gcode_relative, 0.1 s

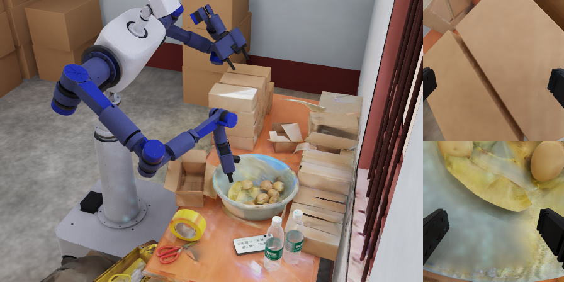R 488 -136 133, 19 7 -98, 50 -87 4, 63. L 353 422 352, 54 1 -84, -50 -80 -33, 82. Camera 923 -1533 1293, -28 78 -56, 94 34 0

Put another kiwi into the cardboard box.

T1 G91 G1 X21.7 Y3.9 Z-11.9 A1.6 B-1.7 C2.1 S63.7
